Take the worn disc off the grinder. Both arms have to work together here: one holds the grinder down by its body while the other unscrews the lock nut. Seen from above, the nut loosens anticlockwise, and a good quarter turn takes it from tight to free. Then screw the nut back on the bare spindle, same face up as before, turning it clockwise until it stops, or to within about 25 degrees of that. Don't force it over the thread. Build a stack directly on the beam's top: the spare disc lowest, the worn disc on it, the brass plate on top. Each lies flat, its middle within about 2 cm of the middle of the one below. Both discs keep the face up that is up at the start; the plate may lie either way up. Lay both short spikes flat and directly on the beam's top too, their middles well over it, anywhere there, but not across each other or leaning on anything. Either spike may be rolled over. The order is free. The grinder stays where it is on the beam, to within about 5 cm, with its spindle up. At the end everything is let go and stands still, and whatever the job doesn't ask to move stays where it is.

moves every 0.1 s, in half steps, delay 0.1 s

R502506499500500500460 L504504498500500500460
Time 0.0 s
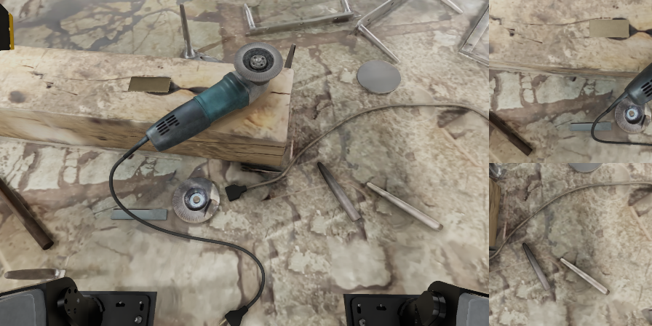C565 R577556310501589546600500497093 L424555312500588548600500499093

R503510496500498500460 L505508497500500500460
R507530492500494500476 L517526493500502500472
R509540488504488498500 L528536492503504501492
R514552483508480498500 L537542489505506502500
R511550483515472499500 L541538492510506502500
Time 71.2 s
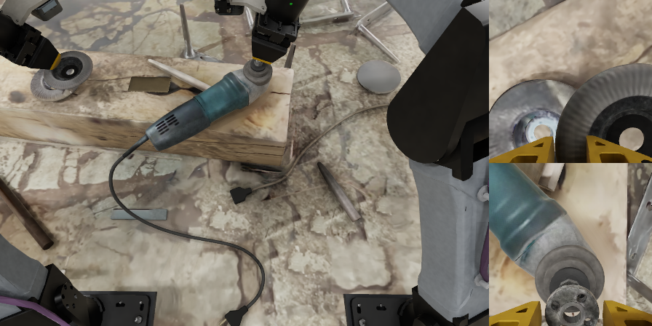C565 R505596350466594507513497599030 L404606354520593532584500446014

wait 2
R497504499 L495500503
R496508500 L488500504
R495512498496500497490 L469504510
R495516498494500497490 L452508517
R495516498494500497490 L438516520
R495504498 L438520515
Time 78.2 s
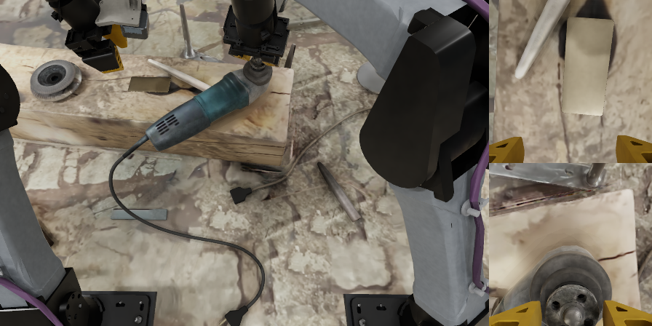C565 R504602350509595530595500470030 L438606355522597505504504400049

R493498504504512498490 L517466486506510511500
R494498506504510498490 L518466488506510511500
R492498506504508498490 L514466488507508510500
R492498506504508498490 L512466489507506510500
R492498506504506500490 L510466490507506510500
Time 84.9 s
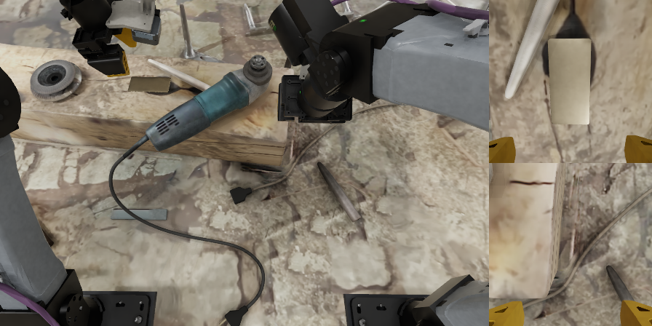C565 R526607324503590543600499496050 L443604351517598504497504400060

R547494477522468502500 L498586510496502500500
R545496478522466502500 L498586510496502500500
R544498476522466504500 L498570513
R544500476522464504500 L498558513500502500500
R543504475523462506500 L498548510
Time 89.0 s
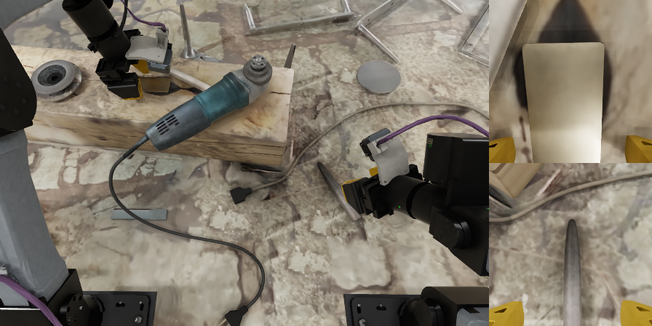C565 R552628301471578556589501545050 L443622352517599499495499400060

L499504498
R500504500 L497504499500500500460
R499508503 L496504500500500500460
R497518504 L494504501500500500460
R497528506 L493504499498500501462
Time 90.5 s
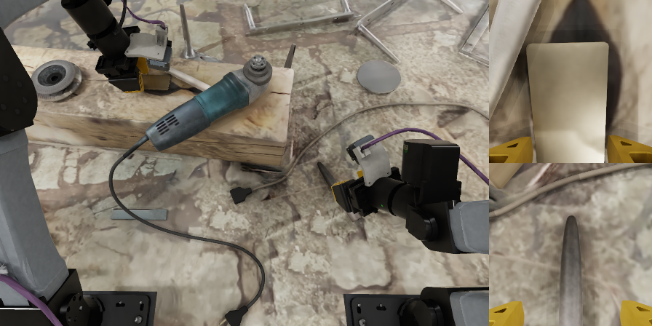C565 R551641304470578555589502546050 L443621354518598501494502400039

R498538492 L496430488
R499538489 L495446482494498501490
R502536490501506497500 L495460478491498500490
R502536490503506496500 L496468480492498502490
R503536489501506497500 L496470484494498501490
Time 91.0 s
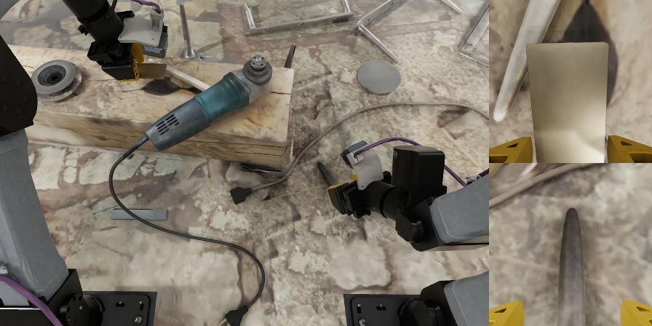C565 R551647305470578555589502546050 L443614355518598501494502400039

R502538487502506499500 L497472486
R503534489502506499500 L496472488
R503530489504506498500 L496472488
R504520491504504498500 L496476488
R503516494504504498500 L497486486
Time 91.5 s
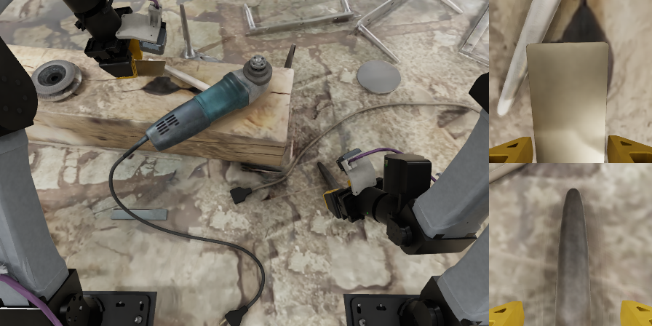C565 R550654304471579554589502545050 L443612354518598501494502400039

R502516492 L496492488
R503516489 L497492495
R503518489 L498492501
R502516492 L499492503
R503518489 L499494503
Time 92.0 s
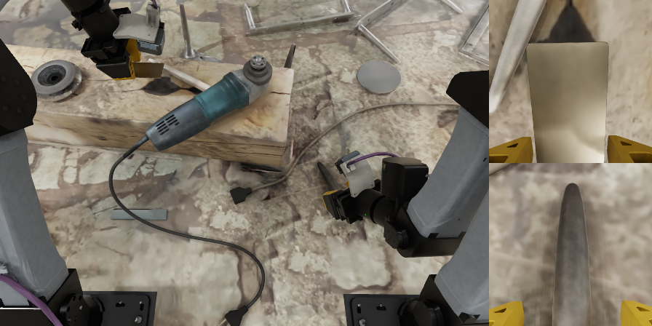C565 R550656304471578556589501545050 L442611353517598498495499400039

R504514491
R502510492
R502506492
R503508489
R503508485
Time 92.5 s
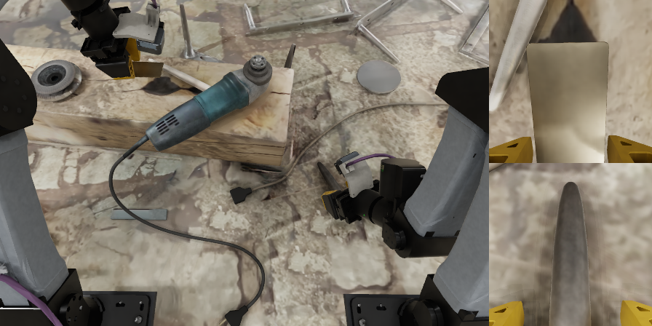C565 R550657305470577557589501545050 L442611353517599498495499400039

R503510485496504497500
R503508485
R501506486
R502502492
R502502490
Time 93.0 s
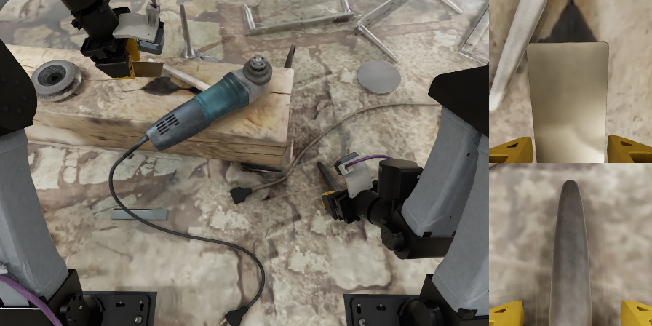C565 R550658305471577557590500545050 L442611353517599498495499400039

R502502490
R501502493
R500502496
hold
hold
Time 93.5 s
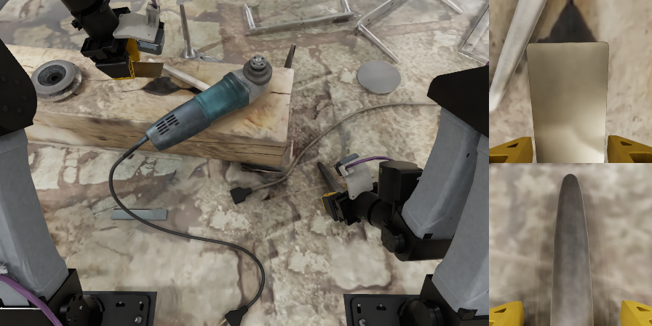C565 R551658304472577557590500544050 L442611352517599498495499400039

L500496504
L500496504
L500498504
L500498504
R502500499500500500460 L495496503
R500500500500500500460 L489494501503498501490
R500500500500500500469 L469486496503490501490
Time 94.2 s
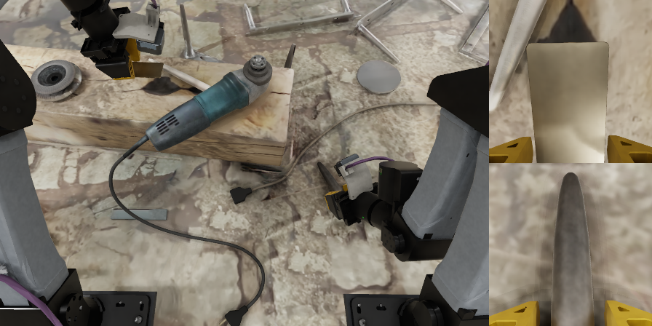C565 R551658304472578557590500544027 L442611352517599498495499400039

R500500500500500500480 L451480492502482499490
R500500500500500500480 L429476486500470500490
R500500500500500500480 L419474484499462498490
R500498500 L419478480497456499490
R500494500 L423482480496452497490
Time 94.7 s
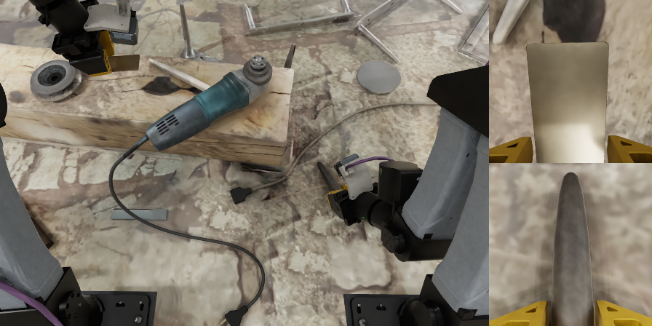C565 R551658304472578557590500544022 L430606351517599504511502401039

R500486500 L429488477495450498490
R500478500 L430492479495448498490
R500468500 L426496481496446497490
R500458504 L422500481496446497490
R498450517507500501490 L418506483499450498490
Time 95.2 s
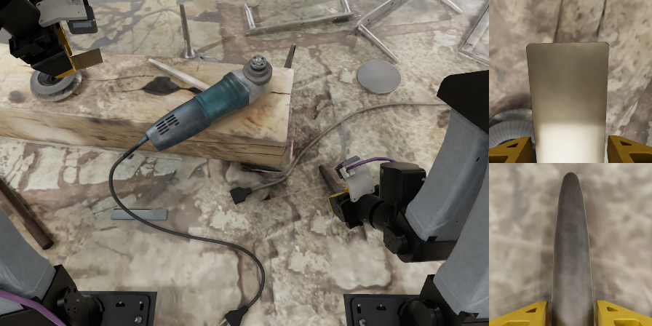C565 R551657301473580553590501543022 L414602347515599508543501409039

R496446522510500502490 L417510485499452498490
R496448522510498502490 L429512490500462500490
R493450520508498502490 L438512495500472500490
R491452516506498503490 L461512498500484500490
R487452518506498503490 L475514500500490500490
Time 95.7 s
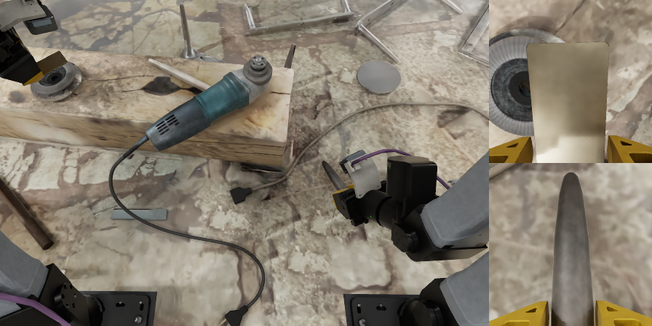C565 R551650301474580554590500543022 L400602344513598511565500424039

R484450520506498503490 L487514505
R483448523508498502490 L492514506
R482444530509498504490 L496514505
R480440535511500503490 L495514503
R479436541512500505490 L495514503
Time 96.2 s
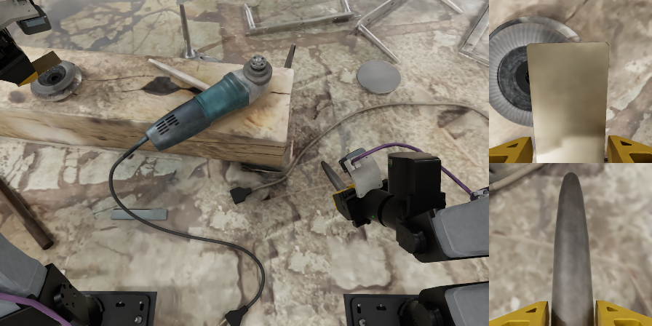C565 R550646299473582551590501544022 L398602344513598512567501426039

R478430548514498504490 L495514503
R477424551516500505490 L496514502
R476420552515500503490 L496514502
R474416548516498505490 L498512501
R474414548514500506490 L500512500
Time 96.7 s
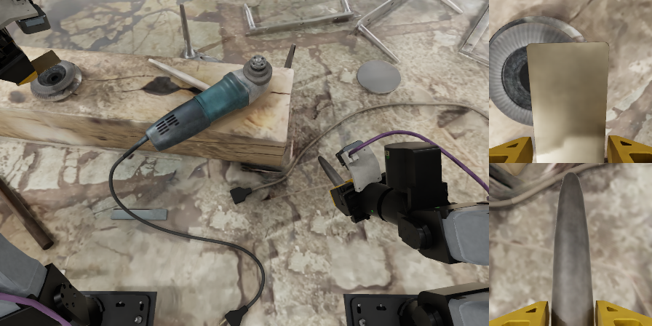C565 R547639300473582550589501546022 L397602344512598513567502426039

R472410549514500506490 L500512500
R469406548514498506490 L500512500
R467398549516498505490 L500512500
R466392550516498505490 L500510500
R461384550517498507490 L500508500
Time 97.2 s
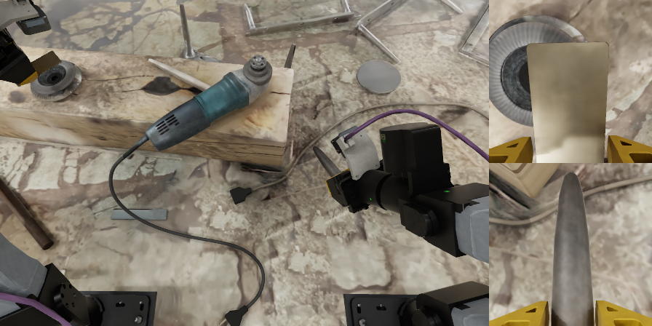C565 R543631302472583549588501548022 L397603344512598513567501426039

R458380550517498507490
R450374552517498507490
R443372551517496507490
R449382548518498508490
R444388548518498508490
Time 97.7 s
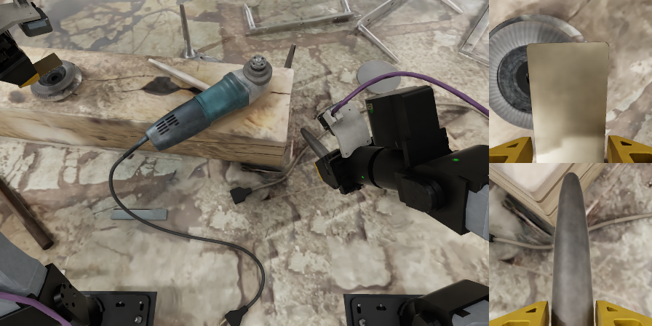C565 R535618307470582548586501552022 L397604344513598512567500426039

R438392549515500508490
R447406544515500508490
R439406551516500509490
R437408552515500508490
R422408558515498508490
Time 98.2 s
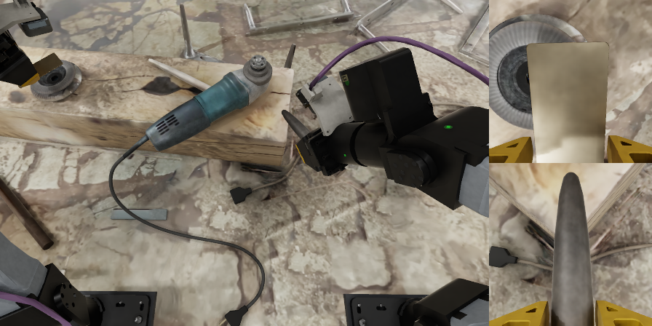C565 R526609310468582547584501555022 L397604344513598512567500426039

R411402563517498511490
R411404562518498513490
R411408562517498511490
R410414560517498511490
R408416561517498511490
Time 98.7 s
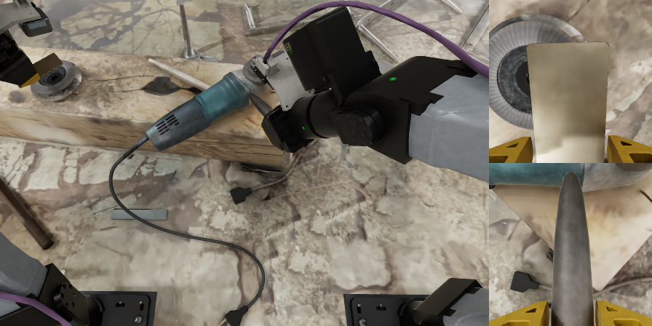C565 R510604317467583545581501559022 L397604344513598512567500426039

R407418559518498513490
R407420559518498513490
R404422558518498513490
R404422558517498514490
R402424559517498514490
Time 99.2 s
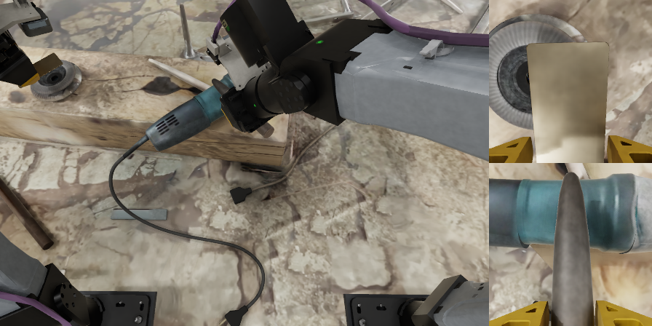C565 R494602324465583543578500562022 L397604344513598512567500426039

R403426556517498514490
R403428556517496514490
R404430554516496512490
R404432554516496512490
R404434554517498514490
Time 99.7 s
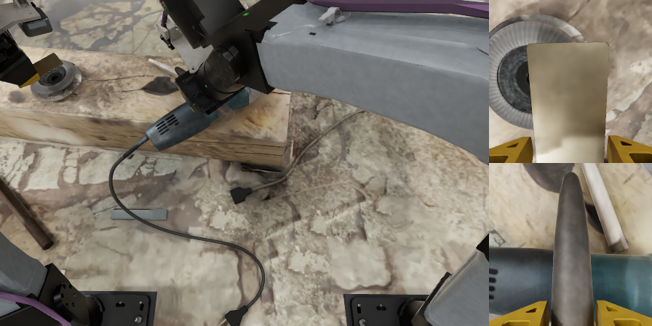C565 R478602331463583542575500566022 L397604344513598512567500426039

R405440551515498515490
R407442550514498513490
R408446549514498513490
R412448547514498513490
R416454543514498513490
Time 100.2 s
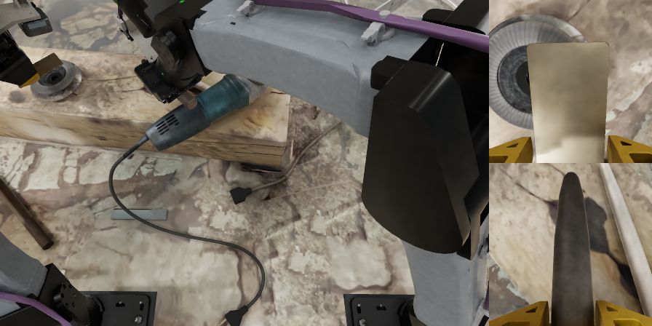C565 R461604338461582541573501569022 L397604344513598512567500426039

R420458541514498513490
R424464541514500513490
R428468539514500513490
R448458530514500513490
R455458526514500513490
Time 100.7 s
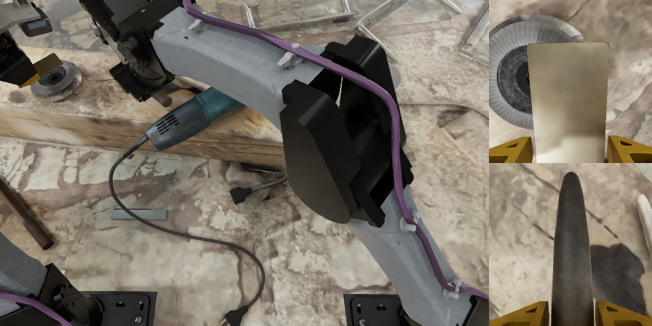C565 R448611343459582540571501571022 L397604344513598512568500426039

R461456525514502513490
R455452531515502515490
R458450527515502515490
R465450523515500515490
R470448521515500515490
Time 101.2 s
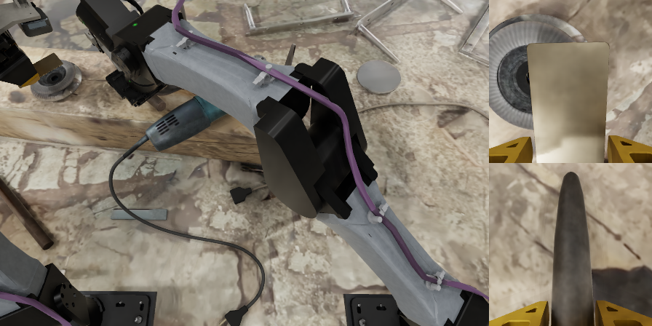C565 R444618345460583539570500571022 L397604344513598512568500426039

R470444521515500515490
R469444523516500517490
R468446524516500517490
R467440522516500517490
R467444522516500517490
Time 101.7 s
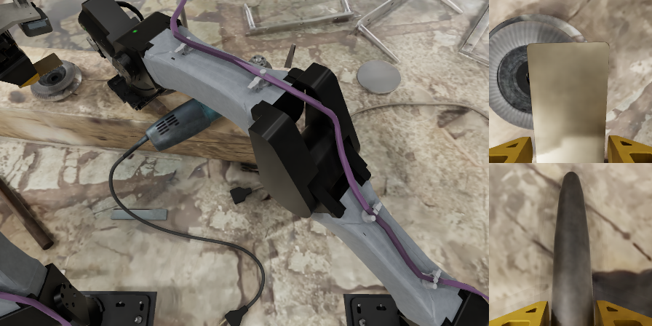C565 R443620345460583539570500571022 L397604344513598512568500426039

R468448521516500517490
R472448520515500515490
R472448520515500515490
R472448520515500515490
R472448520515500515490
R472448520515500515490
R474448519515500515490
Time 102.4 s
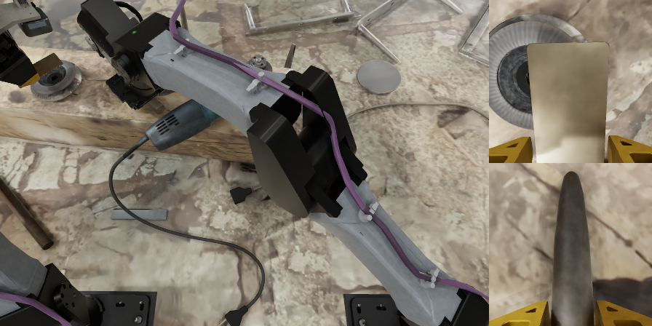C565 R442620346459583539570500571022 L397604344513598512568500426039

R477450517512500514490
R485454515510502510490
R491464512508502507490
R498480508505502504490
R501494502
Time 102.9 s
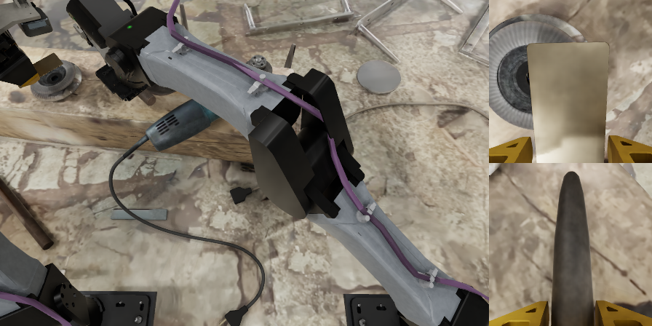C565 R439615348455577544570500571022 L397604344513598512568500426039

R504500498
R504500498
R504500498
R504500498
R504500498
R504500498
R504502498
R504502498
R504502498
R504506498 L497502504
R504512498 L498504508
R502520499 L490512524
R498518501 L486520537
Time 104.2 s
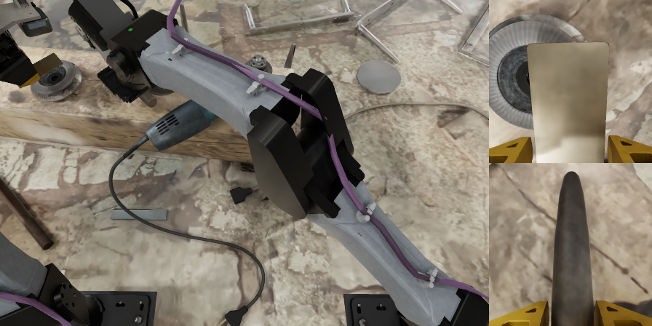C565 R439617348456579543570500571022 L397604344513598512568500426039

R496504505 L487520534
R494496506506500506490 L492524523
R492490506506500506490 L495520516
R496492505 L494518519
R499492503 L495514516
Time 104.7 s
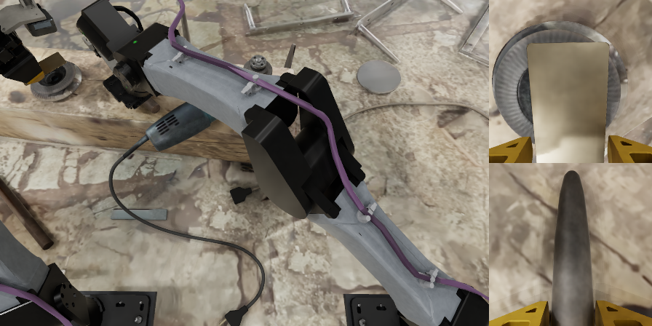C565 R439621348456578543570500571022 L395609349513598512568500426039

R499496503 L498514513
R498498501 L498514513
R498502501 L498516513
R498504501 L498520513
R499506503 L498524510
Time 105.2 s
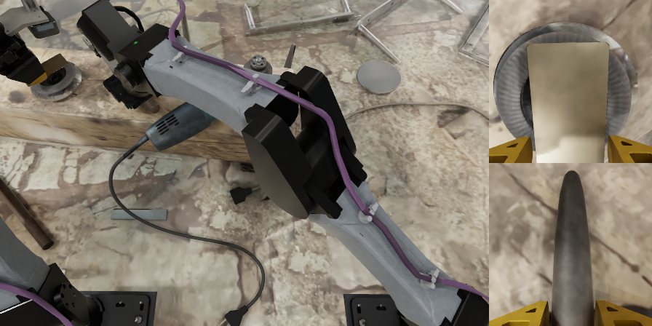C565 R439621348455578544570500571022 L394610350513598512568500426039

R498506501 L501524506
R498506501 L502526504
R499506503 L503522501
R499506503 L503520501
R499506503 L504520500
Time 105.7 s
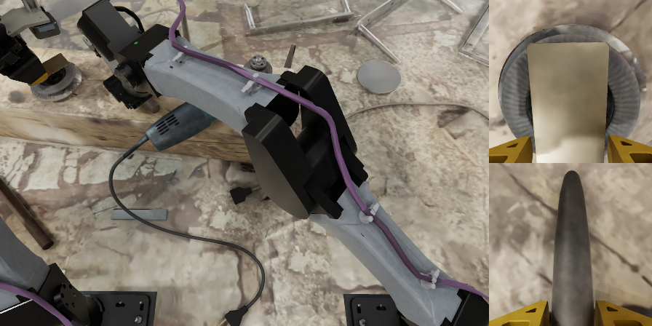C565 R439621348455578544570500571022 L394611351512598513568502426039

R498506501 L503518501
R498506501 L503516501
R499506503 L503512501
R498506501 L503504501
R498506501 L503500501
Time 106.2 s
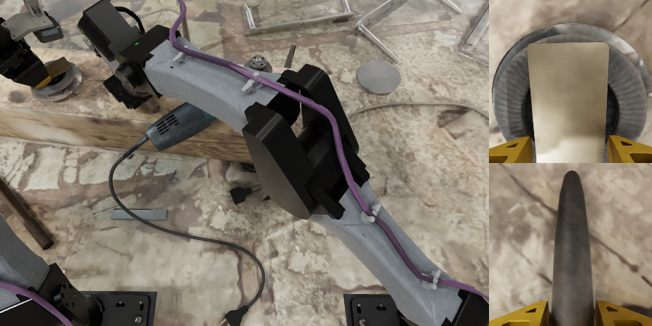C565 R439621348455578544570500571022 L394614351513598512568500426039

R498506501
R499506503
R498506501
R498506501
R500504500
R502506499
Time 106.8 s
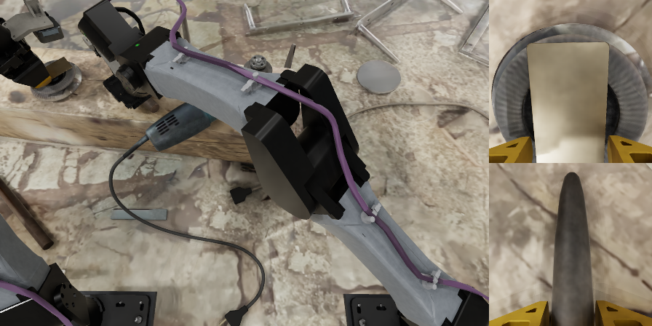C565 R439621348454577545570500571022 L394614351513598512568500426039

R504506498
R504506498
R503506496496500497518 L499498498500500500514
R504506498496500497518 L500498500500500500512
R504502498496500497516 L502494499500502500511
R506506494495500496500 L502492499
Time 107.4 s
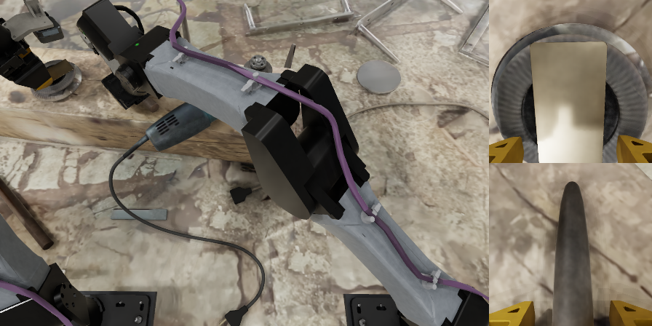C565 R438619349453575546570501571038 L394614351513599512568500426050

R510506493494500494500 L500486500
R512506489494500492500 L499478498
R512498489494500492500 L499470498
R512494489493500490500 L501462497
R516492487491500491500 L503458494
